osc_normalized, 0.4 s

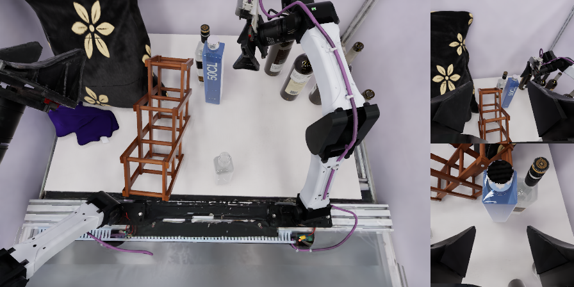R 443 -85 274, 15 85 -50, 99 -15 4, 84. L 208 219 547, 94 -29 19, -33 -92 21, 84. Camera -32 -23 830, 33 0 -94, 1 -100 0

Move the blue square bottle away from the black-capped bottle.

[0.000, 0.002, -0.004, -0.003, 0.004, 0.001, -0.99, 0.000, 0.000, 0.000, 0.000, 0.000, 0.000, -1.00]
